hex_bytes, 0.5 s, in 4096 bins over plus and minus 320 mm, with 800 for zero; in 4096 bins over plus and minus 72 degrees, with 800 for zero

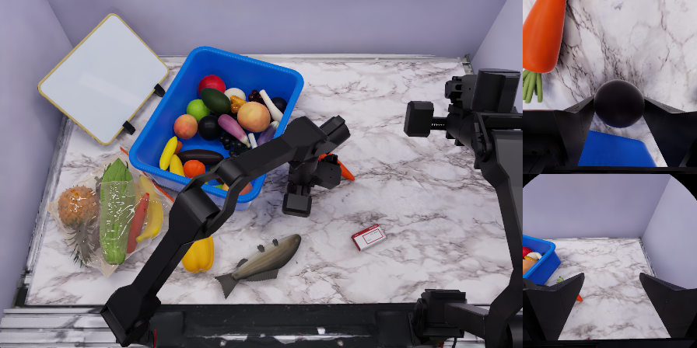R 358 667 517, 3 63 77, 100 0 -4, 86. L 92 919 482, 0 100 7, -17 7 -98, 56. Camera 948, 0 87 49, 100 0 0

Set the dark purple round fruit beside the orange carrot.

8008008008008008000008038007C07FF8057FE21B
